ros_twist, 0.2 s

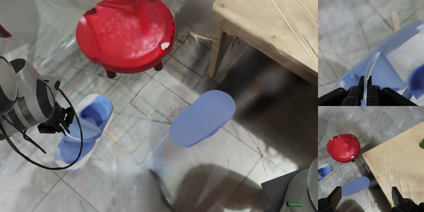R 348 -362 811, 47 2 -88, 0 -100 -2, 88. L 484 266 126, -20 -4 -98, 22 -97 -1, 8. Camera 5 -4 1255, 37 -5 -93, -32 -94 -8

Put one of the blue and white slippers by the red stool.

right_twist: {linear: {x: 0.000, y: 0.000, z: 0.000}, angular: {x: 0.00, y: 0.00, z: 0.00}}
right_gripper: {position: 0.088}
left_twist: {linear: {x: -0.099, y: -0.124, z: -0.030}, angular: {x: 0.02, y: 0.00, z: 1.15}}
left_gripper: {position: 0.000}
